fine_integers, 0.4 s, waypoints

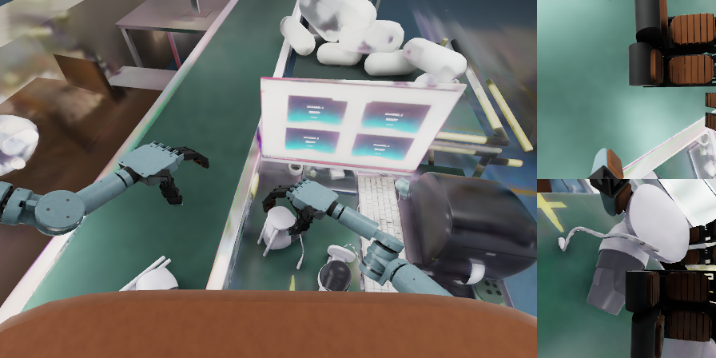R 423 -30 122, -34 34 -88, -85 -50 13, 83, tips -76 -61 117, -96 -156 118, -72 -168 115, -14 -81 61, 6 -92 53. L 473 249 216, -18 -4 -98, 97 -15 -17, 122, tips -79 56 118, -108 192 102, -82 203 99, -12 82 60, 8 91 52. Base. Camera 62 3 775, 62 2 -79, 1 -100 -1
42345,-3014,12215,-25189,14986,7229,8252,-7584,-6133,11662,-9611,-15594,11813,-7237,-16789,11484,-1405,-8122,6133,550,-9158,5255,47328,24855,21600,-23085,-19882,2467,12165,-7891,5577,11821,-10790,19218,10248,-8222,20300,9933,-1207,8217,6041,833,9120,5164,0,0,0

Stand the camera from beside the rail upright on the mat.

42464,-2707,12023,-25250,14893,7262,6395,-7335,-6397,11464,-9454,-15304,11853,-6634,-15564,11604,-1406,-8139,6172,551,-9166,5276,47320,24846,21587,-23087,-19875,2464,12373,-7890,5579,11820,-10759,19161,10284,-8190,20236,9974,-1209,8240,6095,833,9129,5192,-25,-11,-6
